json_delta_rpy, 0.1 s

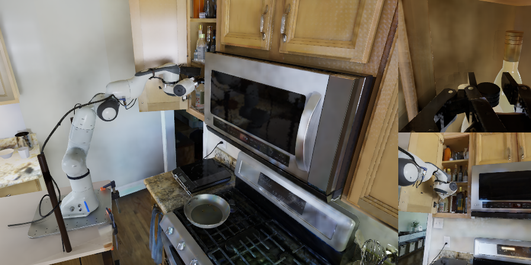R 808 238 712, 64 77 0, 77 -64 -1, 37. Camera 237 -1375 1078, 30 86 -41, 94 -33 0

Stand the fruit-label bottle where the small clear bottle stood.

{"arm": {"position": {"x": -0.2, "y": 0.3, "z": -3.0}}}
